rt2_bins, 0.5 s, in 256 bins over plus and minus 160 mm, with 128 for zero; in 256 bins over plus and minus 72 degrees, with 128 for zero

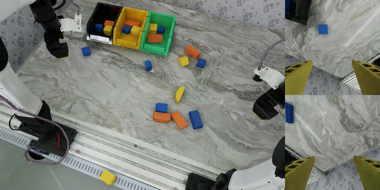R 296 -374 129, 0 0 -100, 82 -58 0, 92. L 293 372 118, 1 0 -100, -81 -58 -1, 92. Camera -73 -84 704, 41 15 -90, 34 -94 0

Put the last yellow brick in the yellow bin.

0 128 128 128 128 128 128 0 129 127 129 128 128 128 1
